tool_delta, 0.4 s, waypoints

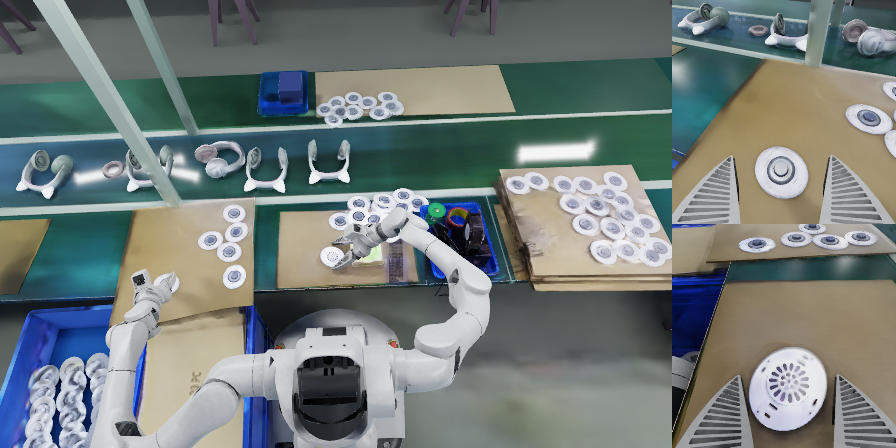R -38 1389 729, -69 73 0, 0 -1 100, 97. L -649 1297 590, -30 68 67, 92 1 40, 100. Camera 1414, -2 85 53, 100 3 0

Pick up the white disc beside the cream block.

R500500500501500500489 L500500500499499500501
